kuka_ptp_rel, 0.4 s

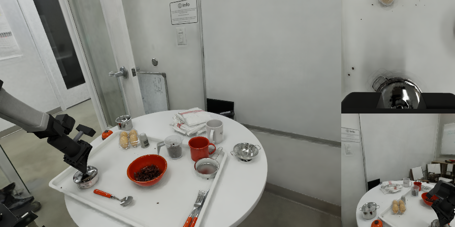R joints 30 120 68 -17 13 30, 358 187 73, 42 -2 -91, -5 -100 0, 12. Camera 72 -517 592, 72 54 -44, 54 -83 -14

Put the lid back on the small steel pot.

PTP_REL {A1 0.01, A2 -0.01, A3 -0.05, A4 -0.01, A5 0.00, A6 0.01}
GRIP(0.0)
